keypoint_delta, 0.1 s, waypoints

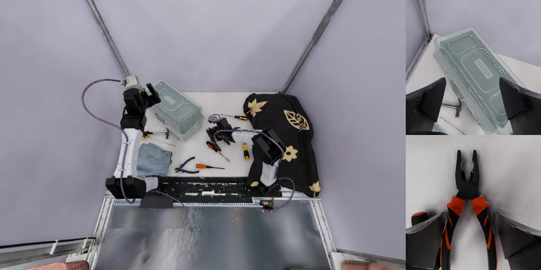R 77 962 533, -39 77 51, 80 0 60, 82. L -289 609 578, -11 24 96, 95 -25 17, 86. Camera 982, -1 87 49, 100 2 0

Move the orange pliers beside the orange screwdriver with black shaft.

R502501500496502494502503501 L500500500500499500500499500
